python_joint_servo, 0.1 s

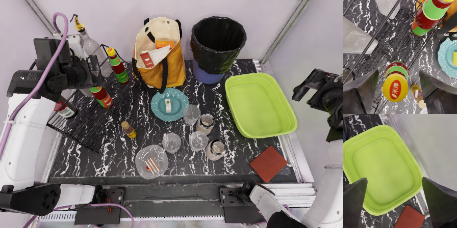R joints -32 68 78 -38 -9 -4, 310 -468 336, 83 -33 -44, -37 -93 0, 86. L joints -6 89 100 -54 -7 -8, 402 285 308, 74 5 -67, 9 -100 2, 68. Camera 28 -13 780, 43 1 -90, -1 -100 -2
right.servo_j([-0.564, 1.182, 1.367, -0.658, -0.164, -0.075])
right.gripper.move(0.086)
left.servo_j([-0.102, 1.558, 1.753, -0.935, -0.124, -0.138])
left.gripper.move(0.068)

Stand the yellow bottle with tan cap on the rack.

left.servo_j([-0.095, 1.550, 1.725, -0.906, -0.182, -0.166])
